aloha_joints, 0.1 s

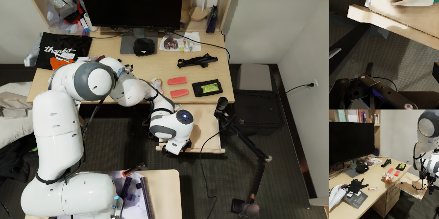R joints 3 51 -43 -135 67 146 68, 226 -337 -13, -16 8 -98, 27 -95 -12, 88. Camera -67 -272 1080, 45 -2 -89, -4 -100 0
[0.044, 0.883, -0.755, -2.355, 1.171, 2.543, 1.180, 1.00]

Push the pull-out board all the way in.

[-0.078, 0.966, -0.680, -2.289, 1.261, 2.528, 1.175, 0.99]
